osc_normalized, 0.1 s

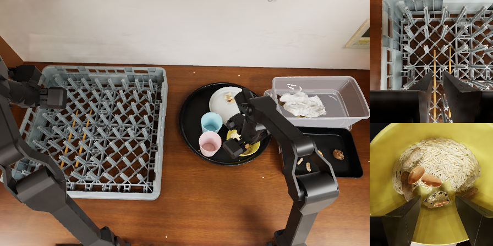R 345 -181 25, -11 -8 -99, 55 -83 1, 47. L 434 477 200, 38 0 -92, -3 -100 -1, 13. Camera 56 40 805, 44 0 -90, 0 -100 -1

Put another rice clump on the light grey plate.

[0.007, 0.002, -0.001, -0.003, -0.008, -0.006, -0.07, 0.000, 0.000, 0.000, 0.000, 0.000, 0.000, 0.69]
